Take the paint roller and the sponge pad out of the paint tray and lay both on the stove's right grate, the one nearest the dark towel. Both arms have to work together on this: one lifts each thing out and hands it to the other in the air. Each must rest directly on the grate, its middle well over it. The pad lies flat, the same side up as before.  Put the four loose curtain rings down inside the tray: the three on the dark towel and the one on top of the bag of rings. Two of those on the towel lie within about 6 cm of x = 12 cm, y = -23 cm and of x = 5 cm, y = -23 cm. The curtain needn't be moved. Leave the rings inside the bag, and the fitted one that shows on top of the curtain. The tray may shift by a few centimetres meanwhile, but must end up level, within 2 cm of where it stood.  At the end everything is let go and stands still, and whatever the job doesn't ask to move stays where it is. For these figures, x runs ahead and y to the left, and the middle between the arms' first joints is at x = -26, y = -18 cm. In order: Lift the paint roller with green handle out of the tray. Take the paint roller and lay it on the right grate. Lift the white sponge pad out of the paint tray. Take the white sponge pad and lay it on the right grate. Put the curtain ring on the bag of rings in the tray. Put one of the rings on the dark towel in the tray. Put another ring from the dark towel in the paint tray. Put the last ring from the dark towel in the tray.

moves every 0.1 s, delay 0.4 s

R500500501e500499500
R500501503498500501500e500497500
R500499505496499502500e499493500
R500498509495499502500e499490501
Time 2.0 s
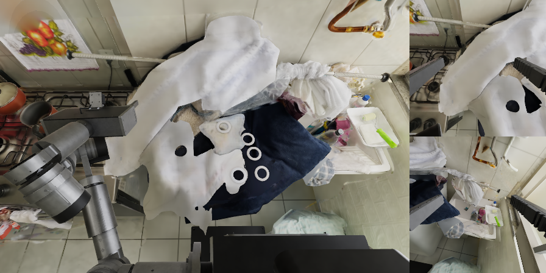C562 R654597277497536593595473513092e704617197 L439611336500560580600497502092e410620301

R499497512495499502500e499487502
R499497515494498503500e499486503
R500497519493498503500e498483504
R501497523492498504500e498480505
R502498527491498504500e498478508
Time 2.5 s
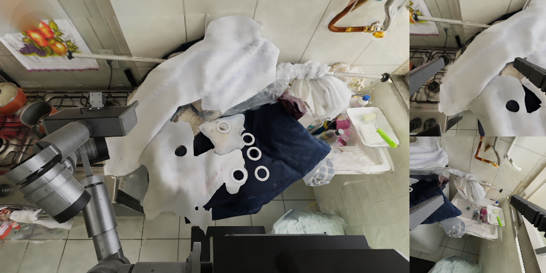C562 R653596280495540592595475517092e704614197 L439611336500560580600497502092e410620301

R504500532491499504500e497476511
R507503537491500504500e497475513
R509506541491500503500e497474517
R511511545490501503500e497474521
R515517548489502503500e496475524
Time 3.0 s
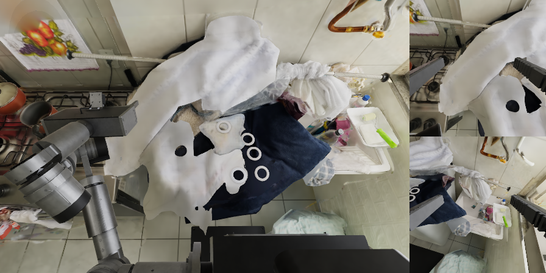C562 R653593290488549587595481524092e703605200 L439611336500560580600497502092e410620301

R518523551489502502500e496477527
R521530552490503501500e497480530
R524537552490504500500e497483533
R528544551489504499500e496485536
R530551549489504498500e496488538
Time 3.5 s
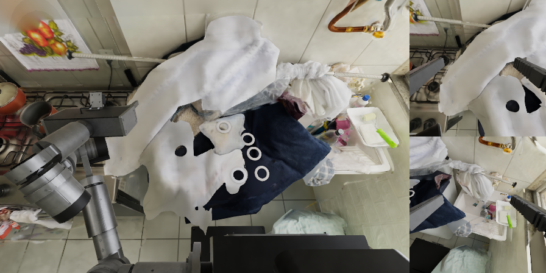C562 R657595313485561578596490527092e702592209 L439611336500560580600497502092e410620301

R532558545489505497500e496493540
R535563540489504496500e496497540
R537568535490504495500e496501540
R537572529490504494500e496505540
R537573522489503493500e496509540
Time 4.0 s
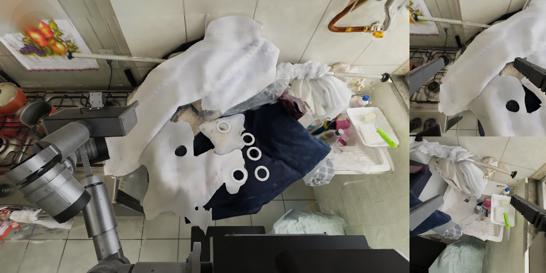C562 R672616344491574566597492522092e699583230 L439611336500560580600497502092e410620301

R538573516489502492500e496513538
R537572510490501492500e496515535
R535570504490501492500e496517532
R534567499490501492500e496519529
R532563495491500492500e497520526
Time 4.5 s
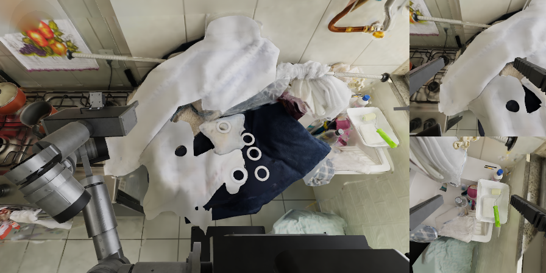C562 R692652362503585553597484519092e697584250 L439611336500560580600497502092e410620301

R529557492492499493500e497519522
R526551490492499493500e497518519
R523545489493500494500e498518516
R519537488494499495500e499515512
R515529489495499496500e499512509
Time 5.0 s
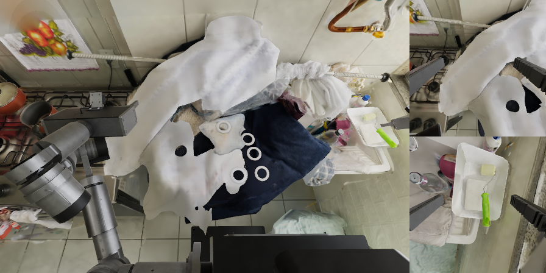C562 R709685364516590539593473523092e695593266 L439611336500560580600497502092e410620301

R512522492496500497500e499509507
R508514494498500498500e499506504
R503506495e500502501
R502503496
R502503497
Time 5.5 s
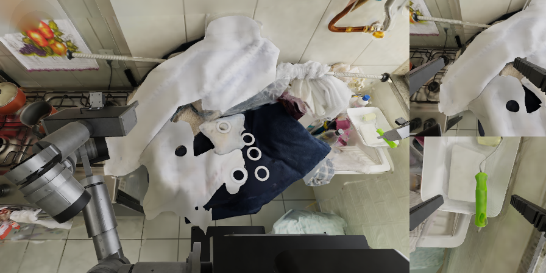C562 R719704361524592531590467529092e694601273 L439611336500560580600497502092e410620301

R502503497
R502502496
R502502496
R501502498
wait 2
R503504502499501500491
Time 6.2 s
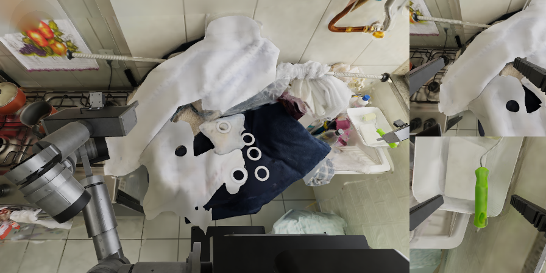C562 R720706360525592531589466530092e694602274 L439611336500560580600497502092e410620301

R505508504499501500491
R505510504500501500482
R504509504500501500482
R504509504499500500482
R504510504499500500482
R504511503500500500482
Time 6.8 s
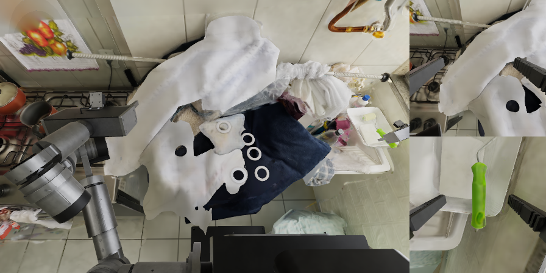C562 R722709360526592529590466528081e693604276 L439611336500560580600497502092e410620301

R503511503500500500486
R502508502500500500493
R501506502
R501503501500500500482
R500501500500500500491
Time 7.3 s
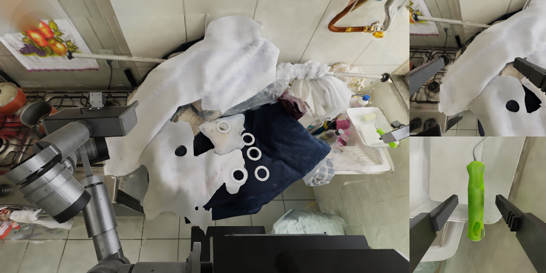C562 R725714363526592529590466528049e692609279 L439611336500560580600497502092e410620301

R500500500500500500482
R500500500500500500482
R500500500500500500482
R500501500500500500484
R500501500500500500491
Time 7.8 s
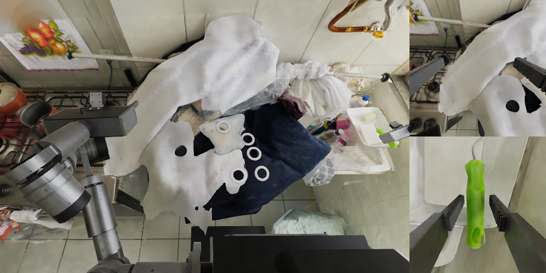C562 R725716363526592529590466528031e692610280 L439611336500560580600497502092e410620301

R500500500500500500491
R500495500500500500491
R500490500
R500488500
R500488500
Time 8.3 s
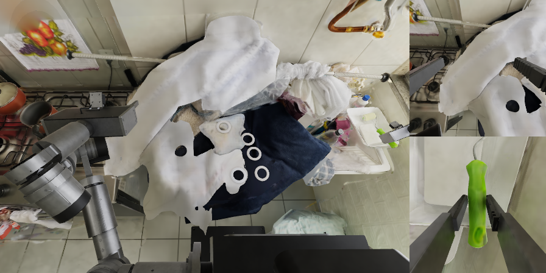C562 R725716363526592529590466528025e692610280 L439611336500560580600497502092e410620301

R500489500
R500488501
R500488501
R501489500
R500494500
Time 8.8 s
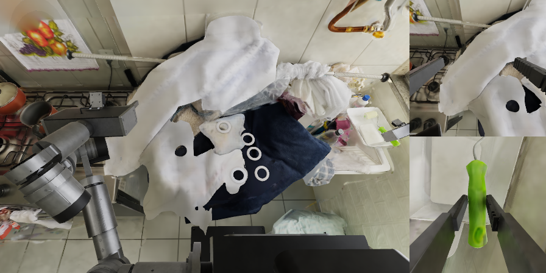C562 R724711363526592529590466528025e692608279 L439611336500560580600497502092e410620301

hold
hold
hold
R495491501501500502490e502497496
R482466504503501505490e507488485
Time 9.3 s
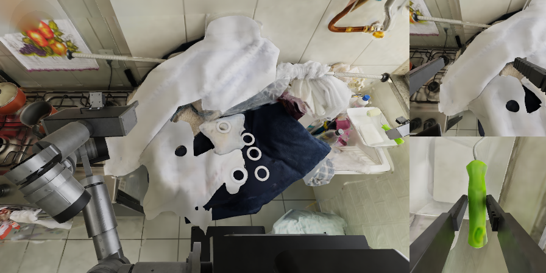C562 R724706364526592529590466528025e692605277 L439611336500560580600497502092e410620301

R469435507506500508490e512481473
R464412507510498508490e515479463
R470401503513498506490e515482460
R480410498512499503490e512488466
R490441496508500501490e507495479
R498477498503500500490e503499492
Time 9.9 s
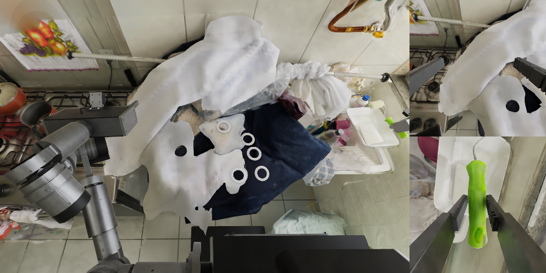C562 R716692364519593532592471528025e695601272 L439611336500560580600497502092e410620301

R500496500
hold
hold
hold
R485493508501496499490e497498504
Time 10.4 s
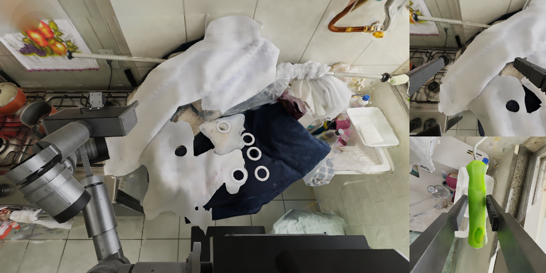C562 R707655364514587548593472525025e699595258 L439611336500560580600497502092e410620301

R441477526504486497490e488490517
R384460540507474494490e475481531
R336451537510464491490e461476542
R396472518506477494490e474485526
R383475502506474494490e468485527
R318469482509460491490e448480538
R378481481506473495490e464487524
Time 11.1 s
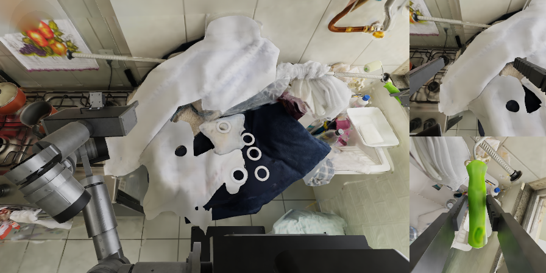C562 R671642376505582557580463547025e692590266 L439611336500560580600497502092e410620301

R394490465505475495490e465490519
R360490440507466494490e450488524
R374495432506468495490e452490520
R431500455504481497490e470495511
R475501483501493499490e489498504
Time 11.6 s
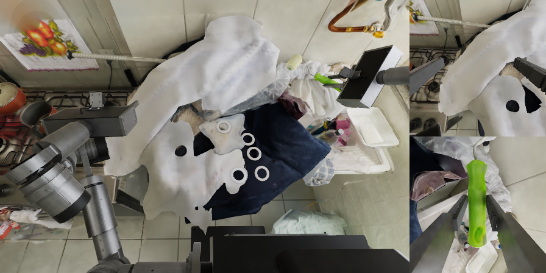C562 R601629371481575563541448575025e673582282 L439611336500560580600497502092e410620301

R496500498
hold
hold
hold
L500500500500500500466
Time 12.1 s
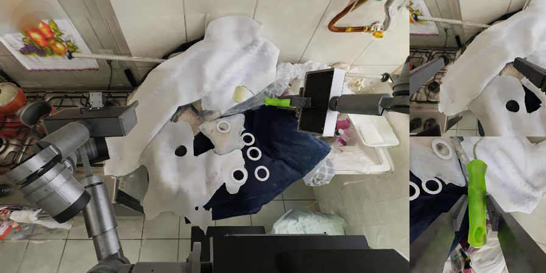C562 R559627349462572558508440580025e657578289 L439611336500560580600497502092e410620301

L501500500500500500466
L501500500500500500477e490497494
L500500500500500500490e489497494
L499500500500500500495
hold
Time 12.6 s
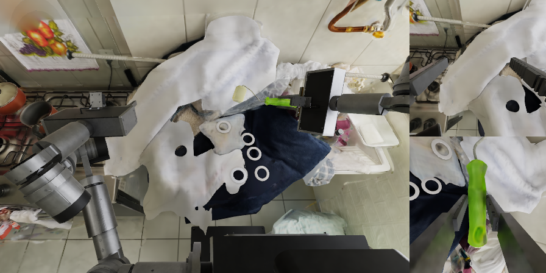C562 R559627349462572558509440580025e657578289 L439611336500560580600497502082e410620301

hold
hold
hold
hold
hold
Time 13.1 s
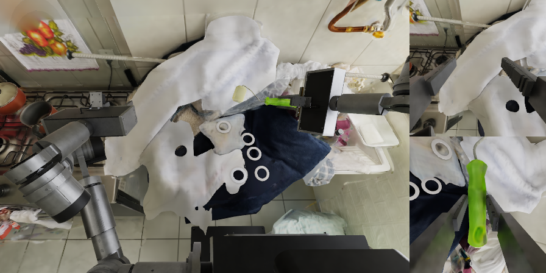C562 R559627349462572558509440580025e657578289 L439611336500560580600497502060e408619300

hold
L515501504497505500500e504498502
L543504510493513499500e510496505
L547504509492514498500e511496505
L522502503496507499500e505498502
L504501500
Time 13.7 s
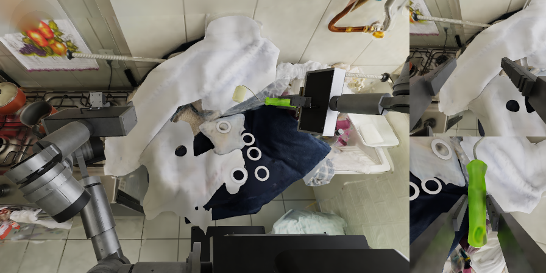C562 R559627349462572558509440580025e657578289 L440612336501561579600497501059e408619300

hold
hold
hold
L509500502499502500500e503498501
L533500507497507500500e511492504
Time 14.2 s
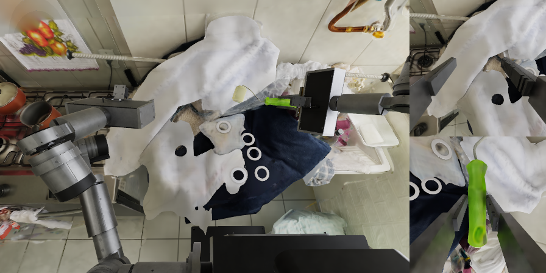C562 R559627349462572558509440580025e657578289 L454613339513567573599495487059e411618301

L561500511494513501500e520486506
L583502511492517501500e528480508
L594505510492518499500e533478507
L596507509492516498500e536477505
L589507508493513498500e536477503
L575507508495510497500e533480501
L557505508497506497500e525486499
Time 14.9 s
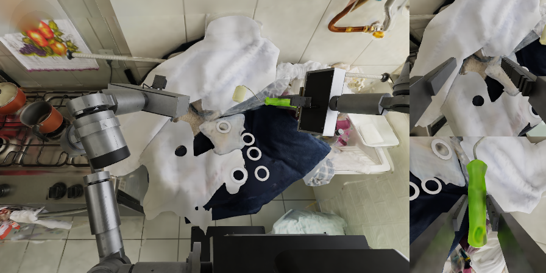C562 R559627349462572558509440580025e657578289 L483614344527574562594493468059e420611304

L533503505498503498500e516491499
L512501502e506496499
hold
hold
hold
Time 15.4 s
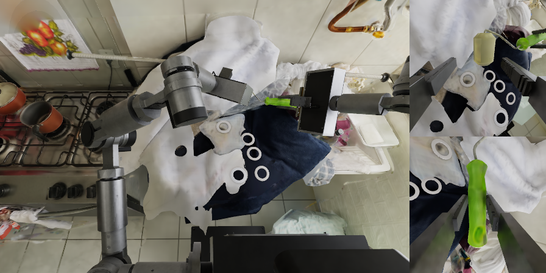C562 R559627349462572558509440580025e657578289 L522618348541577548586484451059e436601305

hold
L503507505e501504501
L509520515501499500500e504513504
L511522516e505516505
L506511507e503508503
L501503501
hold
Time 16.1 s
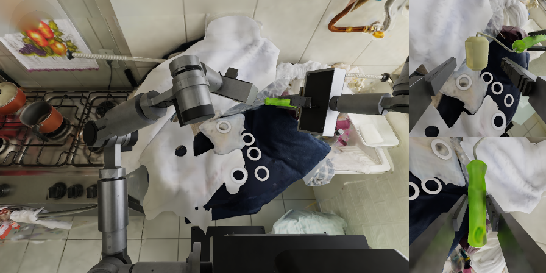C562 R559627349462572558509440580025e657578289 L525618349542577547585484450059e438600305

hold
hold
L500500501501499500491
L500500501501499500491
L501500500500500500482
L500501500500500500482
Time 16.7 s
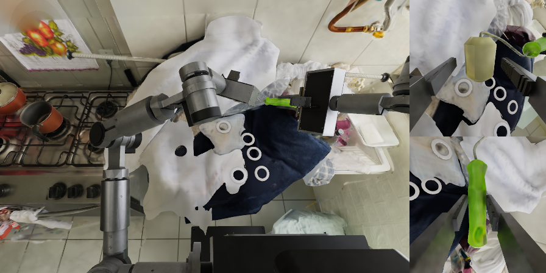C562 R559627349462572558509440580025e657578289 L527624353541577548586484451059e439604306

L500500500500500500482
L500500500500500500482
L500500500500500500491
L500500501500500500491
L500500500500500500491
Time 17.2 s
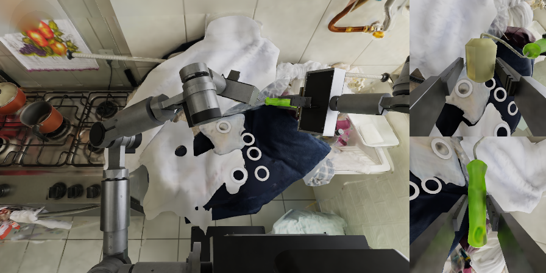C562 R559627349463572558508440580025e657578289 L527624354541577549586485452040e439604306

R500500500501500500520
R500500500500500500520
R500500500500500500512
hold
hold
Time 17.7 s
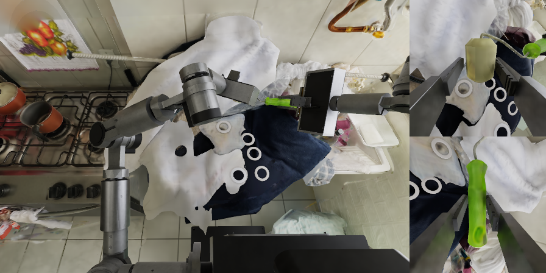C562 R559627349462572558509440580028e657578289 L527624354541577549586485452040e439604306

hold
R502497497500500500540
R504493494500500500540
R504491493500500500537
R504491493500500500524
R504492494500500500511
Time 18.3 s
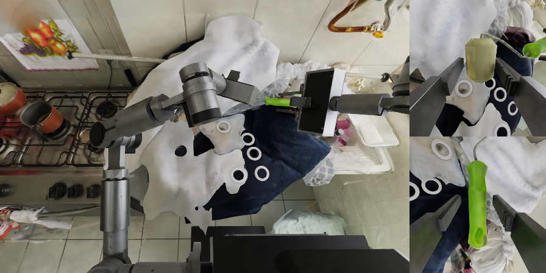C562 R559628349462572558509440580049e657578288 L527624354541577549586485452040e439604306

R504492494
R505491493
R505491493
R502495497
hold
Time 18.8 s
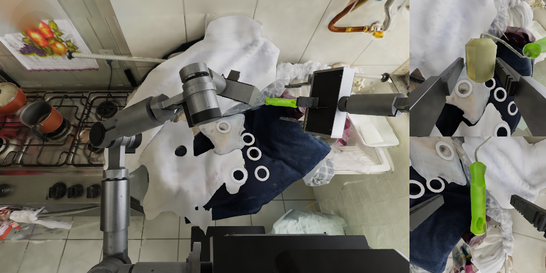C562 R562624346463573558509441580092e659576286 L527624354541577549586485452040e439604306

hold
hold
L494500504500499499490e496501500
L477499515498496498490e485504499
L453498528496492498490e473505498
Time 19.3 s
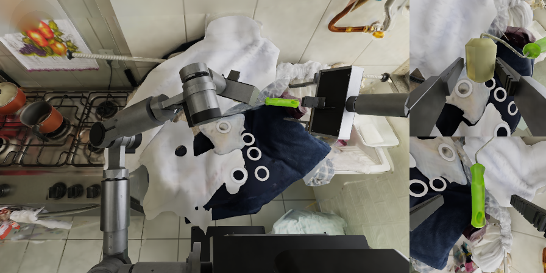C562 R563621344463572558509441580092e660575285 L527624354541577549586485452040e439604306

L430499537495489496490e460508495
L409502541493487494490e449512490
L391507539492485493490e443515484
L377511531492483491490e439518477
L369516519492483490490e439520470
L365521506492483489490e441520464
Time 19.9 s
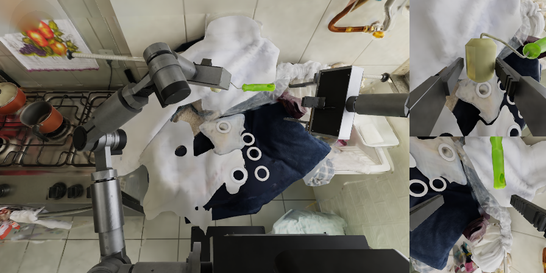C562 R563621344463572558509441580092e660575285 L504624367539578549591477464040e425608304

L368524493493483489490e446520458
L376525480495484489490e452520455
L388524471497485490490e459519454
L403522466498486491490e467516457
L423519467499489492490e476513463
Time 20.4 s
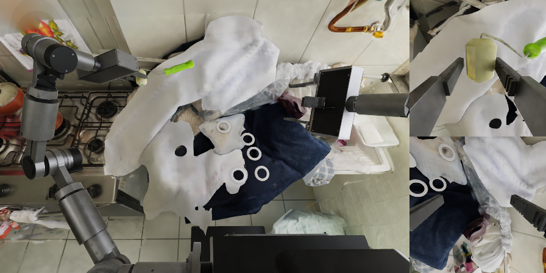C562 R563621344463572558509441580092e660575285 L435632378538578550591458497040e394617289

L445514473499492495490e484509472
L469508483499495497490e491504483
L490503493e497502493
L498500499
L500500500
